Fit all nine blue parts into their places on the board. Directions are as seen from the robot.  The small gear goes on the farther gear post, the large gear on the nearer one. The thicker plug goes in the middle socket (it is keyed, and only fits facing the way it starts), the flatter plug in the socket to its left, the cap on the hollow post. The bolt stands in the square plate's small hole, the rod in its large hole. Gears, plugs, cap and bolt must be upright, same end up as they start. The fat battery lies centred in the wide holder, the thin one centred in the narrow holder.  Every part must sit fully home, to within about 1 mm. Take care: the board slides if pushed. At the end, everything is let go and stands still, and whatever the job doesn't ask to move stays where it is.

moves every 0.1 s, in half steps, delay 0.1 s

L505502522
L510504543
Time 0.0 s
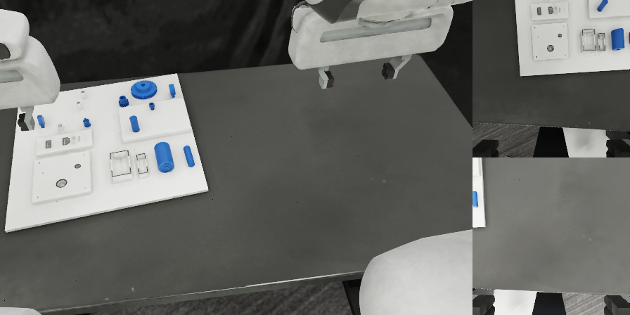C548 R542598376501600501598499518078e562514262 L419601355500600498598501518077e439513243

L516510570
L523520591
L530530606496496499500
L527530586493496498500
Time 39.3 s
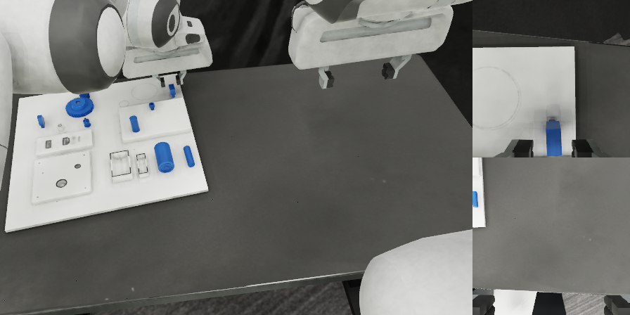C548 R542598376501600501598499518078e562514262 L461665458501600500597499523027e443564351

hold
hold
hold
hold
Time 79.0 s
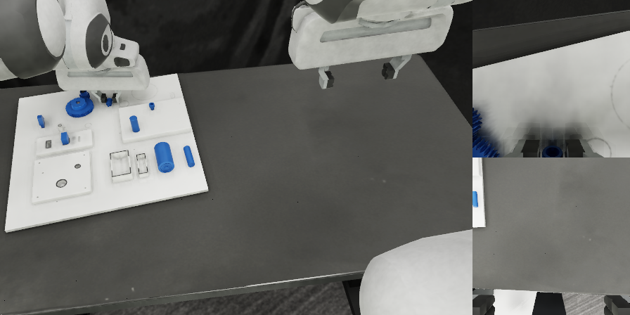C548 R542598376501600501598499518078e562514262 L424673452500600500600500500022e428561350

hold
hold
hold
hold
L499494498
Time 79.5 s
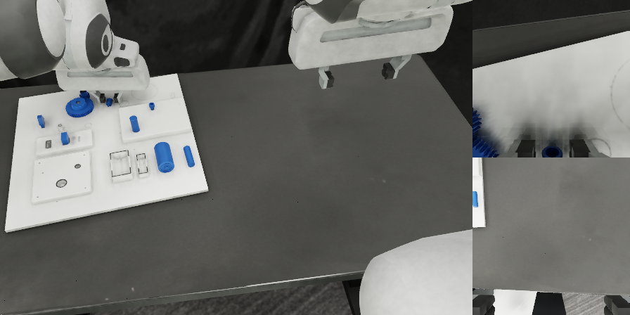C548 R542598376501600501598499518078e562514262 L424673452500600500600500500024e428561350

L499488498
L499482496508500499500
L499476496515500500500
L499476490523500499500
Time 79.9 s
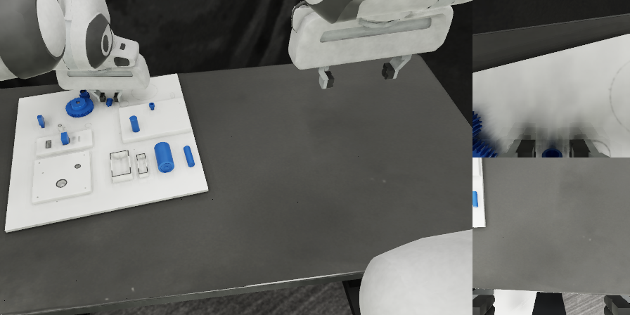C548 R542598376501600501598499518078e562514262 L424673454500600503600500500024e428560350

L498478480527500500500
L497478471534500500500
L496480468535500499500
L497480465537500499500
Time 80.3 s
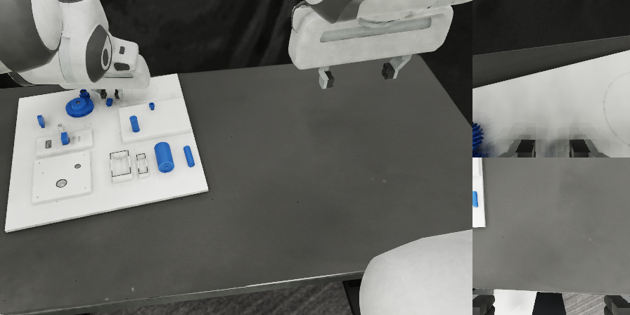C548 R542598376501600501598499518078e562514262 L425672455500598520600501499024e427557349

L497480465537500499500
L497482465537500499500
L500482466537500499500
L500484468535500499500
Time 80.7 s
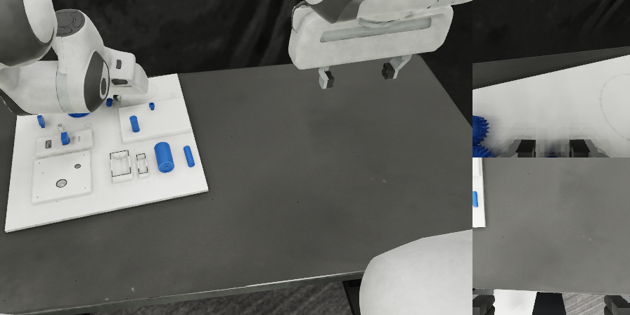C548 R542598376501600501598499518078e562514262 L424671454500591541600500500024e427555348

L500486473534500500500
L501490477529500499500
L502494480525502500500
L504498486516502499500
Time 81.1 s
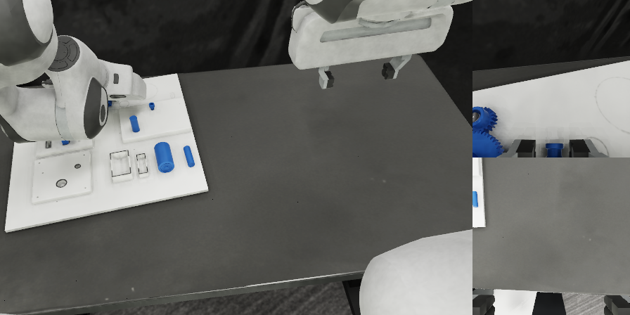C548 R542598376501600501598499518078e562514262 L424670451499582558600500501024e427555348

L503500491508502499500
L504500492
L503498495
L503496495
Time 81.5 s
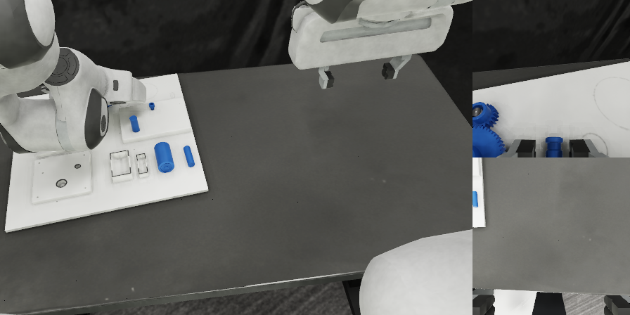C548 R542598376501600501598499518078e562514262 L424670451499579562600500501024e426556348

L503498495
L502498493
L502498493
L503498495
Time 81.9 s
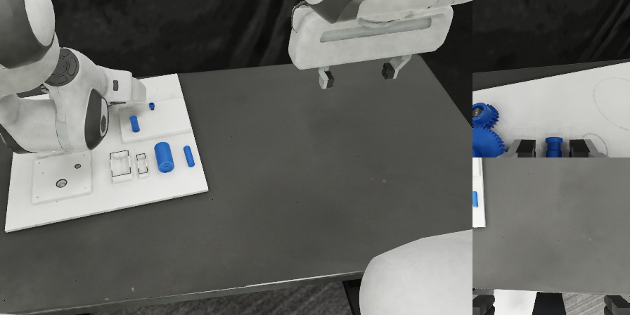C548 R542598376501600501598499518078e562514262 L424670450499578562600500500024e426556348

L503498495
L501496497
L501496497
L502496499
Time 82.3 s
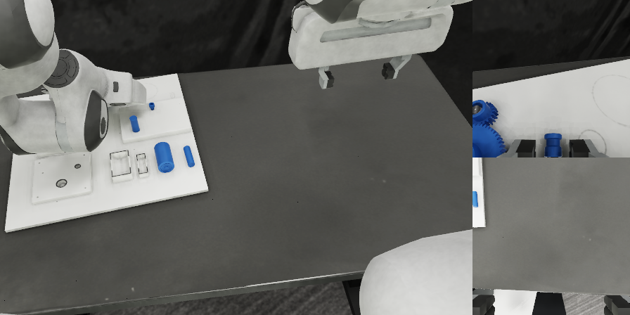C548 R542598376501600501598499518078e562514262 L424670450500578562600501500024e426556348

L502496499
L502496499
L502496499
hold
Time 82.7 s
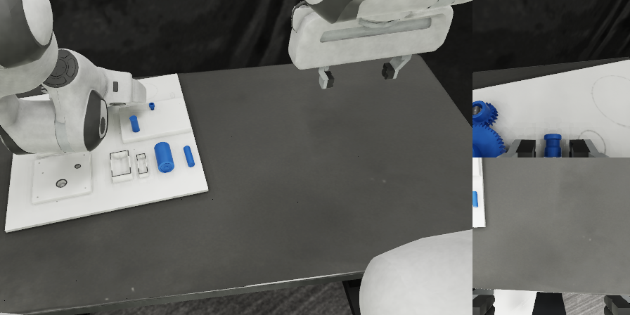C548 R542598376501600501598499518078e562514262 L424670450500578562600500499024e426556348

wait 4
L501504504
L502506508
L502510508
L502514508
L501516508
L501518508
L501518508
L501516508
L501516508
L501516508
L501514508500498500495
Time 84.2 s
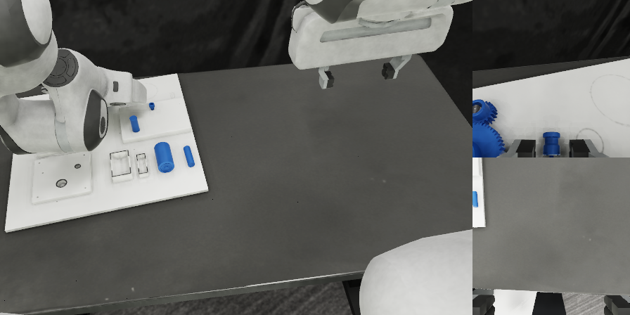C548 R542598376501600501598499518078e562514262 L424670450500579562600500499024e426556348

L501510510500498500495
L500506513502498499491
L501502510502500499493
L501500508500500500495
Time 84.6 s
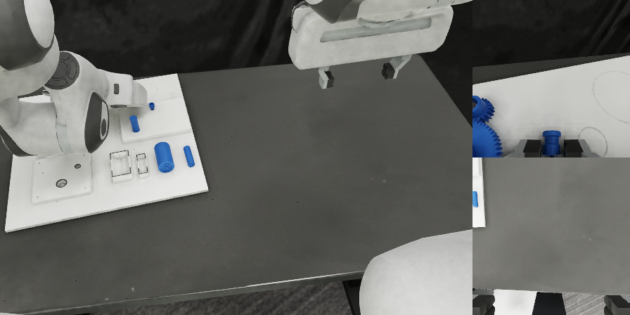C548 R542598376501600501598499518078e562514262 L424672450500579562600500500014e426557349

L501500504500500500495
L502500499500500500495
L501500497500500500495
L503500497500500500506
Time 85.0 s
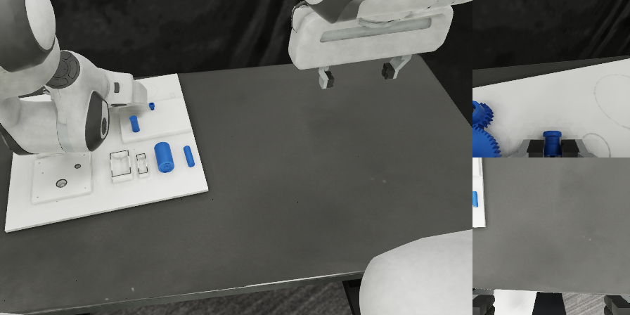C548 R542598376501600501598499518078e562514262 L424672451500579562600500500011e426558349

hold
hold
hold
hold
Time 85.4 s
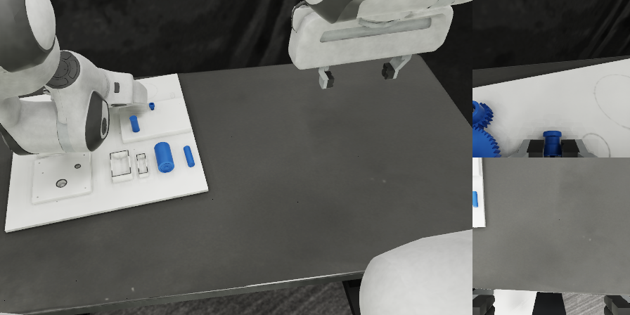C548 R542598376501600501598499518078e562514262 L424672451500579562600500500011e426558349

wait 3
L497500497
L497500497
L497500497500500500514
L497500497500500500510
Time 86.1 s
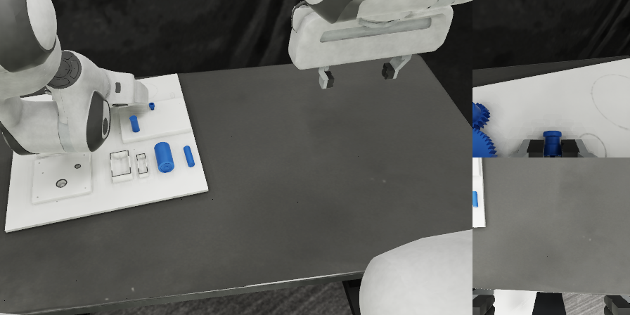C548 R542598376501600501598499518078e562514262 L425672451500578562600500500014e426558349

L497500497500500500505
L496498499
L496496499
L496496501
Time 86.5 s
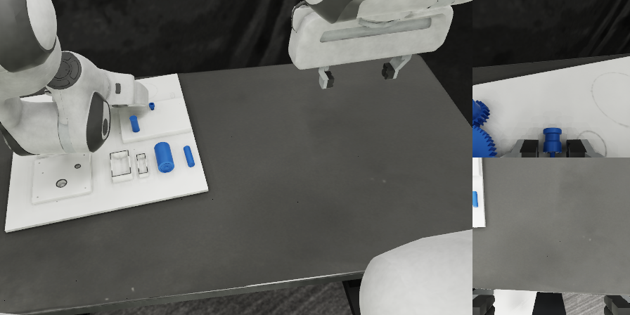C548 R542598376501600501598499518078e562514262 L425672451500579562600500500019e426558349

L498496501
L499496504
L503494510
L503496510
L503498510
L503498510
L503498510
L503498510
L503498510
L503498510
L502500508
L504502505
L503504503
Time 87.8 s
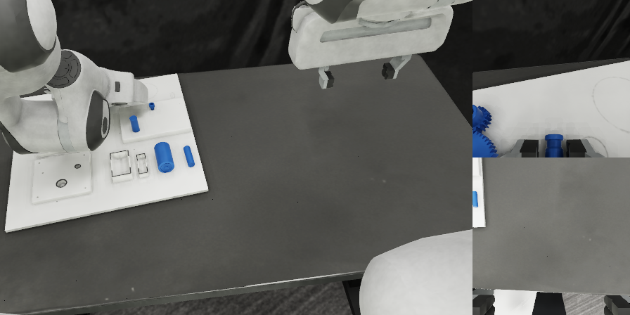C548 R542598376501600501598499518078e562514262 L425671452500578562600500500019e426558349

L503504501
L503504501
hold
hold
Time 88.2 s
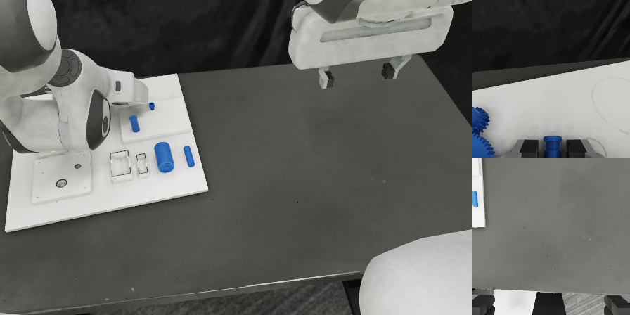C548 R542598376501600501598499518078e562514262 L425672452500578562600500500019e426558349

hold
hold
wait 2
L499500498500498500495
L499500498500498500495
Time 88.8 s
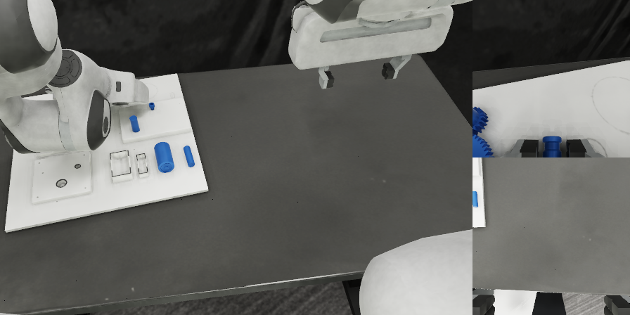C548 R542598376501600501598499518078e562514262 L425672452500578562600500499019e426558349

L499500498500498500492
L497500499500500500494
L497500499501500502495
L497500499501500502495
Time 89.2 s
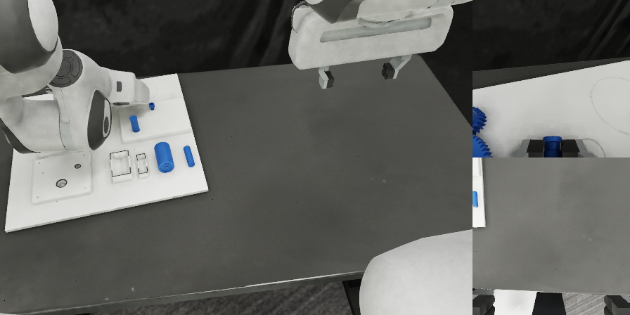C548 R542598376501600501598499518078e562514262 L425672452501578562600500500012e426558349

L497500499501500502495
L497500499500500500495
L497500499500498500506
hold
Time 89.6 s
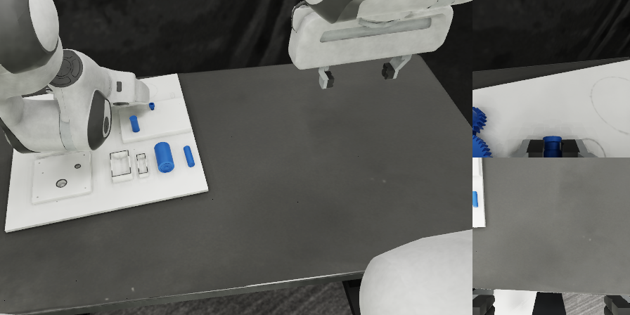C548 R542598376501600501598499518078e562514262 L425672452500578562600500499012e427558349

hold
hold
hold
hold
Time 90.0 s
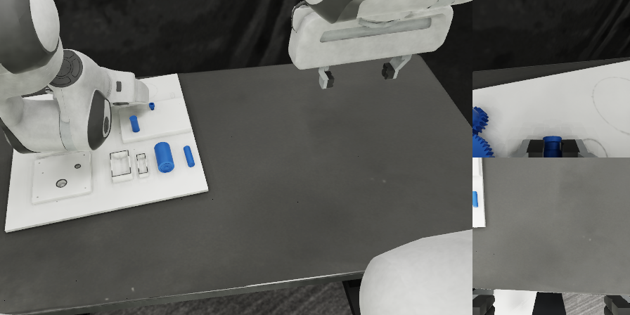C548 R542598376501600501598499518078e562514262 L425672452500578562600500500012e427558349

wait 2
L501484497
L501468497
L499460490494500500500
L496454480485500499500
L493456464476498497500
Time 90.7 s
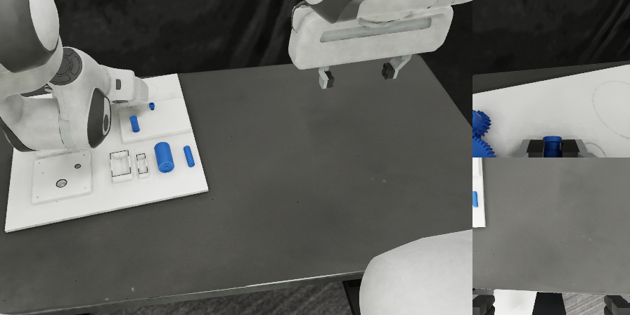C548 R542598376501600501598499518078e562514262 L425670453500579561600500500012e427556348

L489456453470498497500
L484458442465498496500
L482460437463498495500
L482462430460498494500
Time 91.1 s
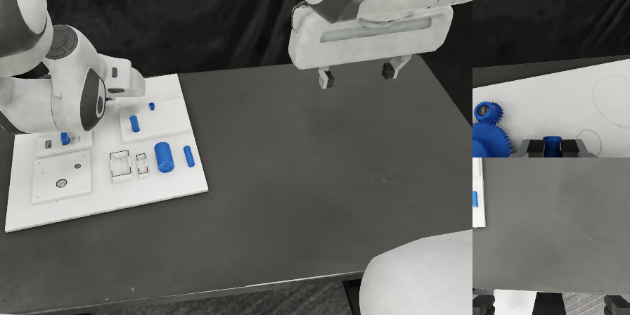C548 R542598376501600501598499518078e562514262 L423667449499587550600500502012e427550345

L484464430460498494500
L485468427458498492500
L485470425458498492500
L484470423456498493500
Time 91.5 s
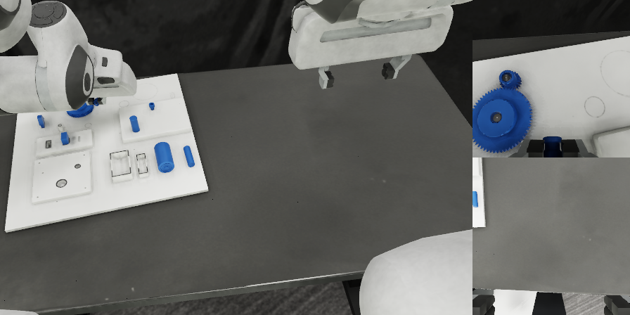C548 R542598376501600501598499518078e562514262 L420664440500596528600498505012e425542340

L484472423454498494500
L484472423453498492500
L483472426453498492500
L481474433453498492500
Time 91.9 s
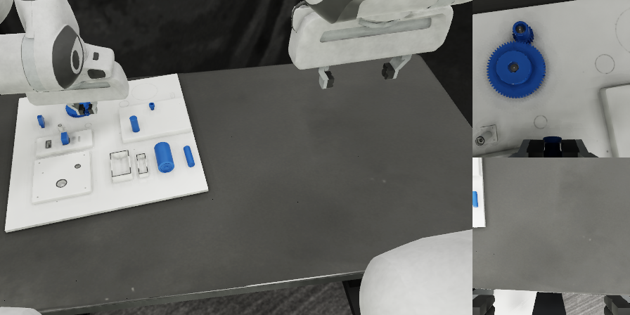C548 R542598376501600501598499518078e562514262 L418662430502600506600498508012e424538337

L477476436453498492500
L478480438453498492500
L477482440453498492500
L475486443453498492500
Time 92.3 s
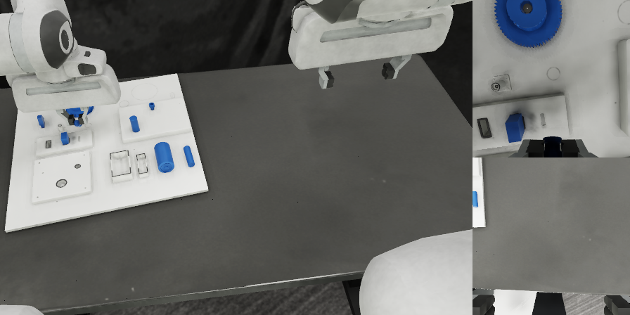C548 R542598376501600501598499518078e562514262 L415660418505597477599498512012e422537336

L474490445453496492500
L473498448453496492500
L472504452455496491500
L473508456458496492500
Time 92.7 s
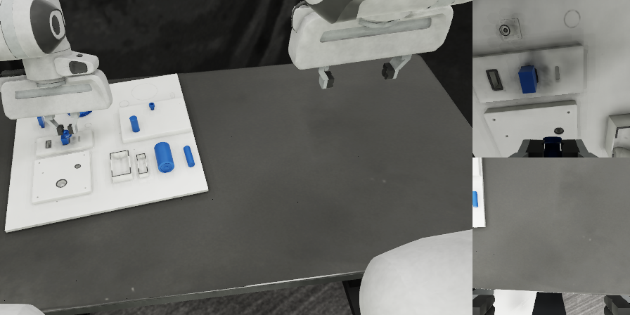C548 R542598376501600501598499518078e562514262 L413658409508590457599498514012e421538337

L472508459458496492500
L473508460460496494500
L473508462462496493500
L475510466465496494500
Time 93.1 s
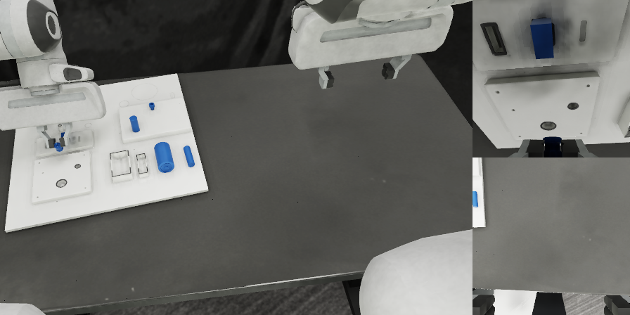C548 R542598376501600501598499518078e562514262 L410660401511577437599499516012e420544341

L475512468467496494500
L476514472471496495500
L476516478475496495500
L479512486482496495500
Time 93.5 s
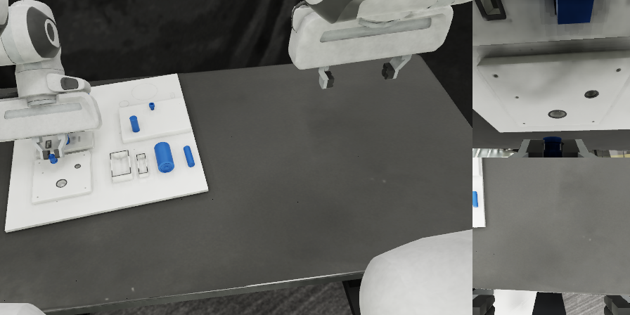C548 R542598376501600501598499518078e562514262 L409662396513567427598500518012e419549344

L481512493489498497500
L485510499493498498500
L486510502
L486510502
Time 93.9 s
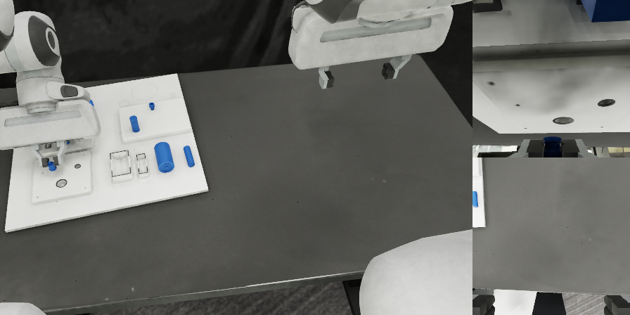C548 R542598376501600501598499518078e562514262 L408665394514563424598500518012e418553346

L486512502
L488508502
L488504502
L486500502
